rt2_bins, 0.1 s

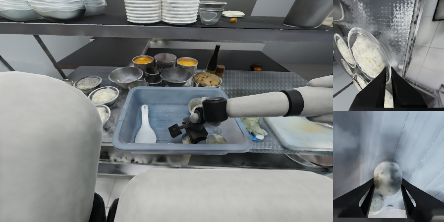R 352 -59 35, 0 1 -100, 96 29 0, 58. L 364 431 66, 54 -3 -84, -84 4 -54, 10. Base. Camera 64 60 506, 70 0 -72, 1 -100 1

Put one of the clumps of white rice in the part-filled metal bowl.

0 128 128 128 128 128 128 91 128 128 129 128 128 128 255 128 128 128
